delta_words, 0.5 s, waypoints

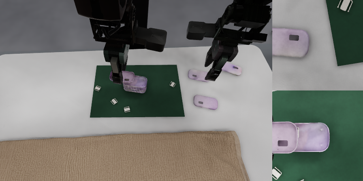R -53 482 316, 1 100 0, -18 0 -98, 46. L 271 523 355, -1 100 0, 19 0 98, 60. Camera 559, 0 88 47, 100 1 0

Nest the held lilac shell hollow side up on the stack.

R down 1 tipaway 0 close 10 L left 1 down 3 away 2 cw 1 open 1
